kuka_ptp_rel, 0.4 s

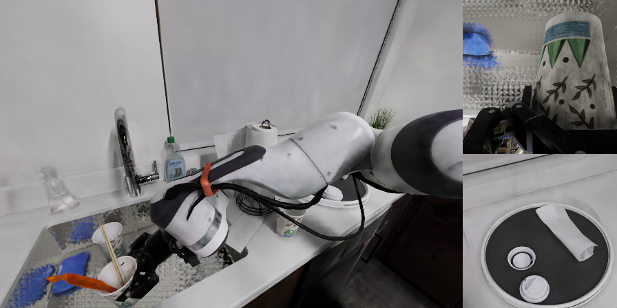R joints 31 66 31 -74 56 161 -113, 473 701 -18, -7 80 -60, -99 -12 -5, 77. Camera 143 555 473, 83 -36 -42, -38 -92 5

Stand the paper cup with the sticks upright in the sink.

PTP_REL {A1 1.06, A2 6.84, A3 0.22, A4 6.13, A5 -0.95, A6 -0.36, A7 -1.79}
GRIP(77.6)
